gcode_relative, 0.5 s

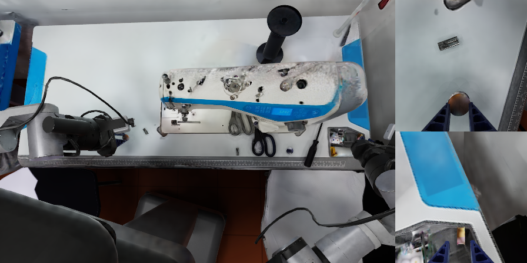R 424 -561 44, 66 -5 -75, -8 -100 0, 22. L 235 171 49, 17 -30 -94, -87 -50 0, 19. Camera 208 -150 843, 13 12 -98, 26 -96 -8

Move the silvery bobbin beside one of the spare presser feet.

T1 G91 G1 X0.0 Y0.0 Z0.0 A0.0 B0.0 C0.0 S22.3
T2 G91 G1 X0.5 Y-0.2 Z-26.0 A0.0 B0.0 C0.0 S0.0
